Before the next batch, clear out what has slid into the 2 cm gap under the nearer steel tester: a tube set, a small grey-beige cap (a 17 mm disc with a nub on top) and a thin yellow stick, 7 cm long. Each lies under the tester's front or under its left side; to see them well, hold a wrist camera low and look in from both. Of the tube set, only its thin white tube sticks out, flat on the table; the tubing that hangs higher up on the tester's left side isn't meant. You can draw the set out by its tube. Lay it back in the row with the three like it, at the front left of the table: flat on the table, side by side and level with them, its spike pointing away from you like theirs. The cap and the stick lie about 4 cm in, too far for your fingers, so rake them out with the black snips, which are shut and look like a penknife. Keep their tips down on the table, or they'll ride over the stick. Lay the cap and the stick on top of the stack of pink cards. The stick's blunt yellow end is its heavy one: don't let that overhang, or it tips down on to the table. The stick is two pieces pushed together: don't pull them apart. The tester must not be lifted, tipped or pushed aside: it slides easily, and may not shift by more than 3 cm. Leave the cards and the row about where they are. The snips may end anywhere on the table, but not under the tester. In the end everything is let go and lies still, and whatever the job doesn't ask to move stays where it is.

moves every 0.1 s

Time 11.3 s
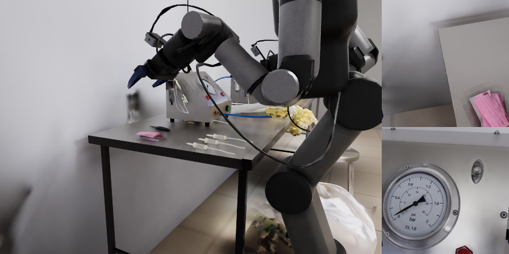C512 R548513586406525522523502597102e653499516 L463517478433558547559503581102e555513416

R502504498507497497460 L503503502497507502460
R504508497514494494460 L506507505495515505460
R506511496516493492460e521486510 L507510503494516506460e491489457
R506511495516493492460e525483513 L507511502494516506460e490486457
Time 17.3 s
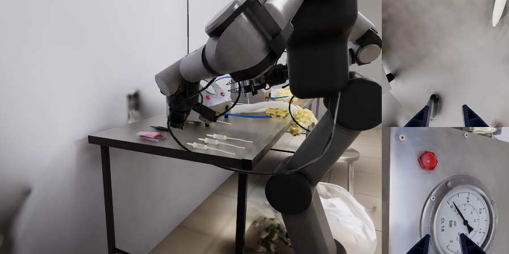C512 R540524569404525510476404517024e668482541 L494552497499566575470572437026e525489388

R474487491466506507500e488496537
R478495490465506504500e486495535
R483503491464507500500e485493535
R488510492465507496500e485490535
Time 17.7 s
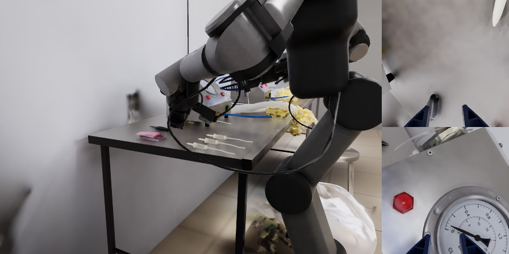C512 R533523566404526509485423562024e664480554 L494552497499566575470572437026e525489388

R493516492467508493500e484488533
R499521493469509491500e484486531
R505526493471510488500e484484529
R511529496474511486500e485483526
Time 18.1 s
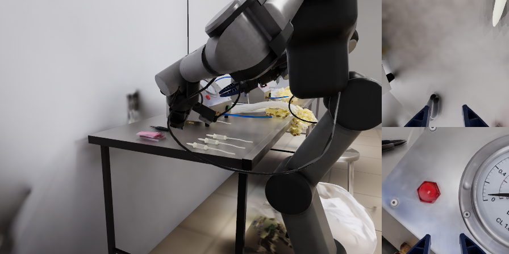C512 R534534564411546506491469595024e657473568 L494552497499566575470572437026e525489388

R516528497478512486500e485483523
R520528499481512485500e486483521
R522525499484511485500e488484518
R522521501487511486500e489485514
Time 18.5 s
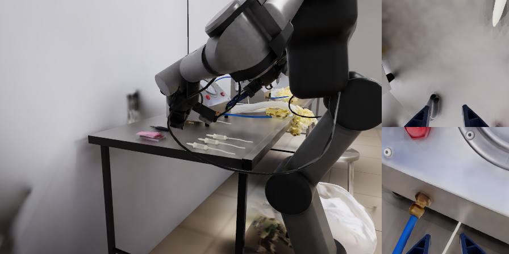C512 R543546563425566506506498600024e652466576 L494552497499566575470572437026e525489388

R521518501490509488500e491487512
R518513502493507490500e493489509
R514509502495506493500e495492506
R507504502498504497500e497495504
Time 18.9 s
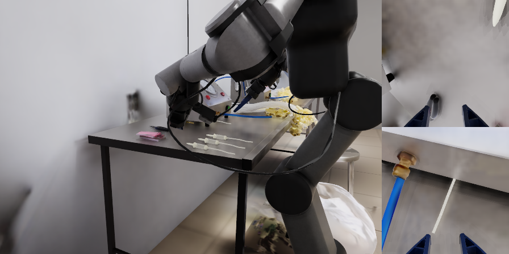C512 R550551564435576506518507598024e649462580 L494552497499566575470572437026e525489388

R503501501e499498502
hold
hold
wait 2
R486508502500500500495
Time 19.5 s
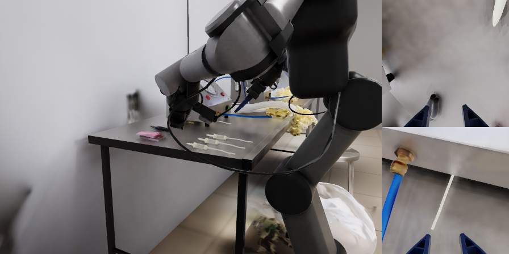C512 R550552564436576507518507598022e648463580 L494552497499566575470572437026e525489388

R474516504500501500495
R474514503
R478514501500502500500
R480517502500503500500
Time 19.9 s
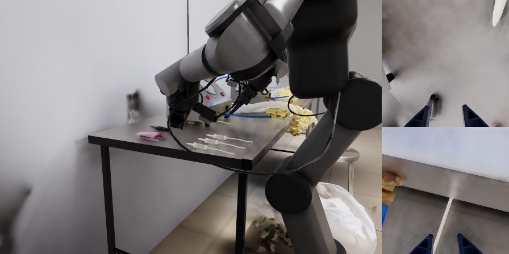C512 R541559566436577508521506598019e642472579 L494552497499566575470572437026e525489388

R483514500499503501500
R489512501500503500500
R493508500
R495505499
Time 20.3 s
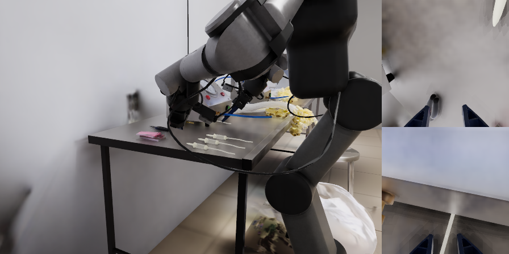C512 R537563566437577510524507597019e639478577 L494552497499566575470572437026e525489388

R498503500
R499502500
R499502499500500500494
R499503499500500500494
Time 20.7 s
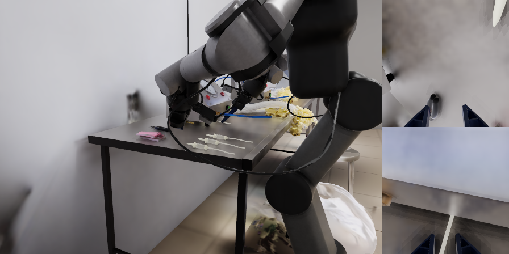C512 R537564566437577511524507597015e638479577 L494552497499566575470572437026e525489388

R499502499500499500493
R499502499
R500502499500500500489
R501502500500500500491
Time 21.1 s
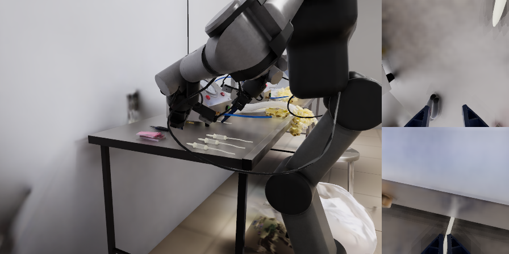C512 R537564566436576510524506597003e638479577 L494552497499566575470572437026e525489388

R501502499
hold
hold
R507499499
R513496498
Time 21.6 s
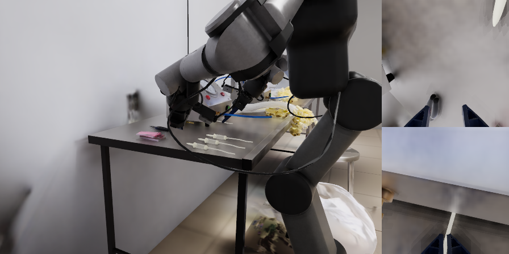C512 R538564566436576510524507597003e640478576 L494552497499566575470572437026e525489388

R523497496
R528497495
R533499494
R534499494
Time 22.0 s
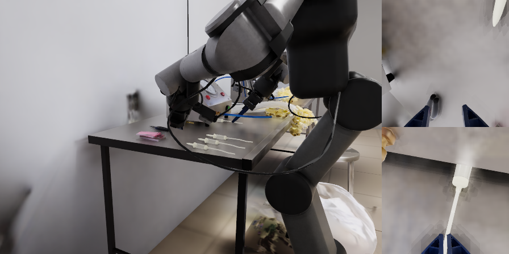C512 R550563564436576510524506597003e649474574 L494552497499566575470572437026e525489388

R536498493
R536497493
R535489494
R534482494
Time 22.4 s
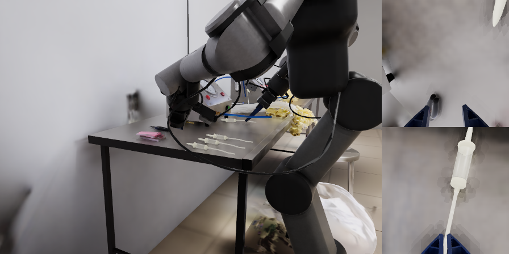C512 R564560561436576510524507597002e659465571 L494552497499566575470572437026e525489388

R523472496
R513465497
R503476499
R501492499
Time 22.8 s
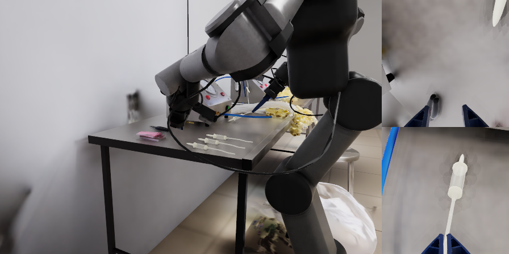C512 R570551560437577510524507597002e663454571 L494552497499566575470572437026e525489388

hold
R498498500
R497498500
R497498500
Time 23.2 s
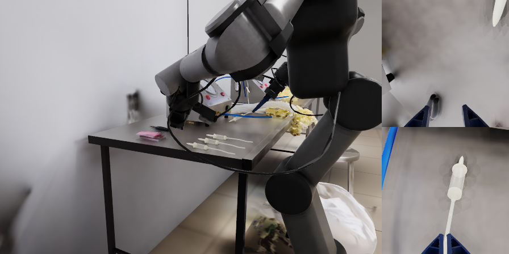C512 R570551560437577510524507597002e663454571 L494552497499566575470572437026e525489388

R498499500
hold
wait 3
R497486502495500493499
R494473505491499486499
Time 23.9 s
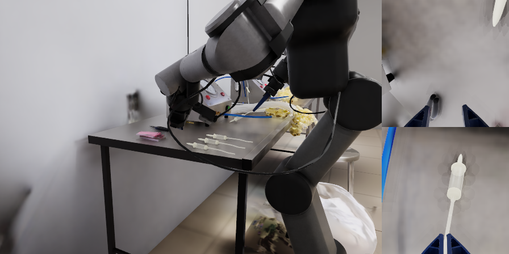C512 R570548560443582506526512596002e657447577 L494552497499566575470572437026e525489388

R486462507493496486499
R485461506493496486499
R483459502491497486499
R481455500489499485499e480475502
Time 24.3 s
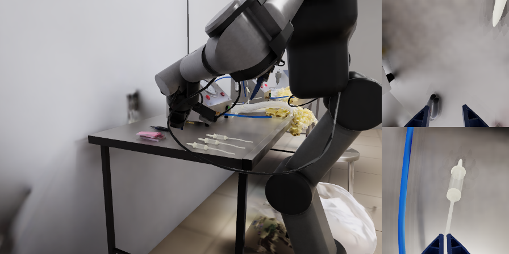C512 R567536560461592494526518595002e640429586 L494552497499566575470572437026e525489388

R475448488487501485499e491518507
R469440473484502485499e485550513
R466447458484501490499e474560514
R466461455489499496499e462553513
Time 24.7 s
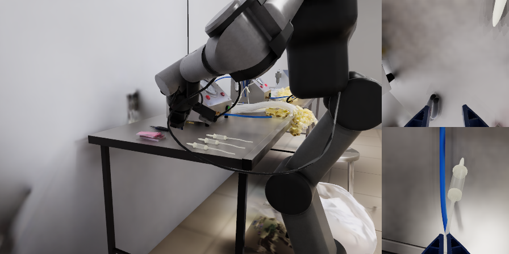C512 R559520552478595480535527590002e634441590 L494552497499566575470572437026e525489388

R473479463495500498499
R487491478
R489500477500499499499
R490508471501501498499
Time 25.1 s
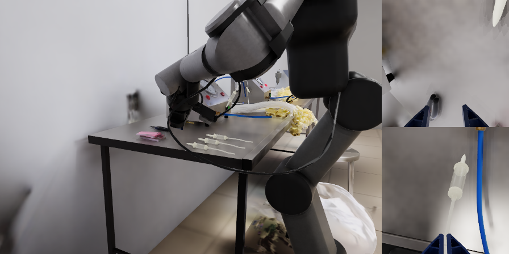C512 R553517543480596479538528588002e622451591 L494552497499566575470572437026e525489388

R488508463500500498499
R493505475
R494510477502498498499
R493517474505499497499
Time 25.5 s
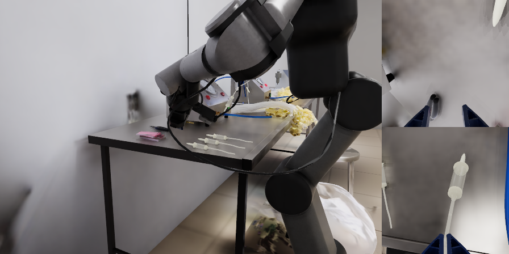C512 R549522531483597482540524589002e606461589 L494552497499566575470572437026e525489388

R493519467504498496499
R496513478502499497499
R497516481503498497499
R496524479506498495499e462506483
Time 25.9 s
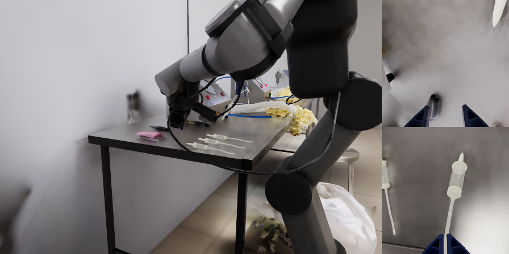C512 R547527523486598486540518590002e594468584 L494552497499566575470572437026e525489388

R496527473506498494499e457504478
R496518484505498496499
R498519485505497495499
R497526483506498494499
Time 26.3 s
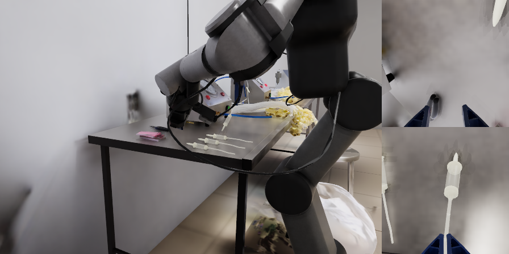C512 R545538514494600495538507592002e579470575 L494552497499566575470572437026e525489388

R498530478507497493499e465502471
R499520486505498495499e473493481
R504516494503498498499
R510520495
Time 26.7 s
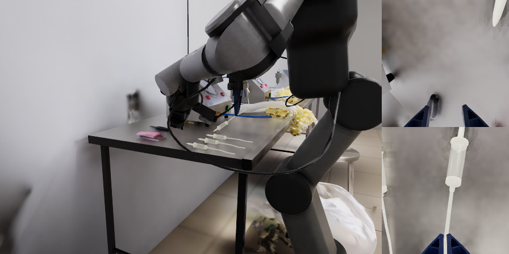C512 R545546509499600500536500593002e571471568 L494552497499566575470572437026e525489388

R514524493
R514522494
R510514496e500502499
R508512496e499500499
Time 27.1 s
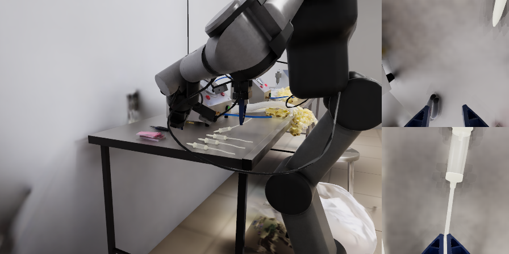C512 R548553507500600500536500593002e572475566 L494552497499566575470572437026e525489388

R506512498
R507511498
R505508498
R504507498
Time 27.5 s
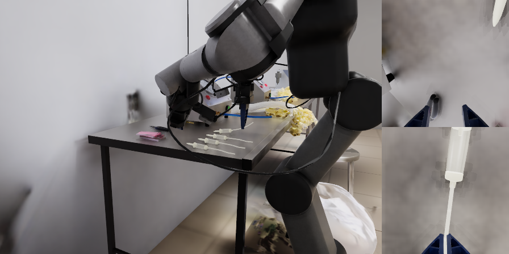C512 R550557506499600500536500593002e573476566 L494552497499566575470572437026e525489388

R504506498
R505506498
R504506498
R504506498
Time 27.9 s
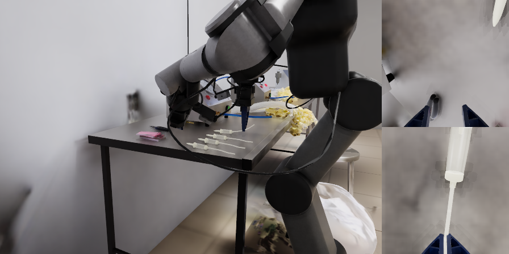C512 R551559506499600500536500593002e573477565 L494552497499566575470572437026e525489388

R504506498
R503505499
R503503499500501499519
R502502499500501499519
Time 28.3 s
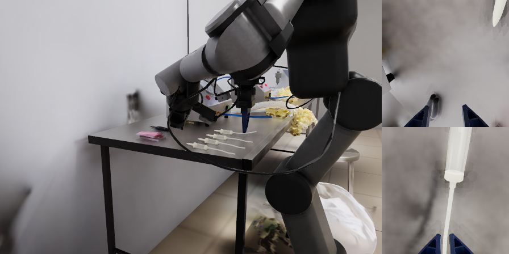C512 R551560505500600500536500593013e573478565 L494552497499566575470572437026e525489388

R502501499500500500513
hold
R502501500
hold
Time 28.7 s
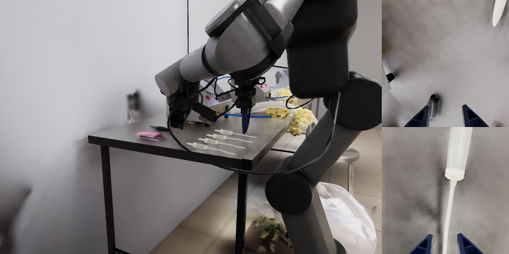C512 R552560505500600500536500593020e573478565 L494552497499566575470572437026e525489388

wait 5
R504489495
R507478491
R498479505496499508500
R490487523494498515500
